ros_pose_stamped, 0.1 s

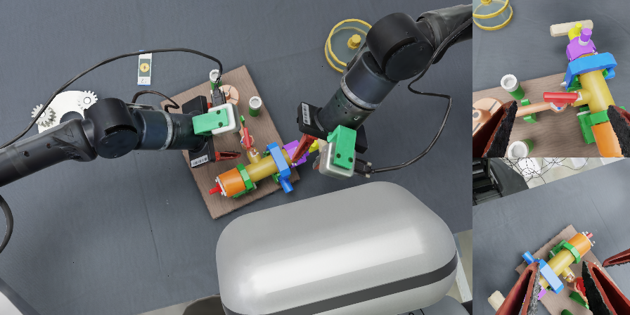R 274 -70 245, -37 52 -77, 48 82 32, 29. L 357 34 166, -7 -72 -69, -100 10 0, 67. Camera 166 75 1037, 17 -5 -98, -26 -96 0
right_pose: {position: {x: 0.2739, y: -0.0698, z: 0.2447}, orientation: {x: -0.197, y: -0.921, z: -0.229, w: 0.248}}
right_gripper: {position: 0.0293}
left_pose: {position: {x: 0.3570, y: 0.0343, z: 0.1657}, orientation: {x: 0.617, y: -0.681, z: 0.264, w: 0.294}}
left_gripper: {position: 0.0672}

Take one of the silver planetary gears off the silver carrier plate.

right_pose: {position: {x: 0.2740, y: -0.0696, z: 0.2447}, orientation: {x: -0.197, y: -0.921, z: -0.229, w: 0.247}}
right_gripper: {position: 0.0299}
left_pose: {position: {x: 0.3563, y: 0.0363, z: 0.1668}, orientation: {x: 0.619, y: -0.679, z: 0.262, w: 0.295}}
left_gripper: {position: 0.0674}
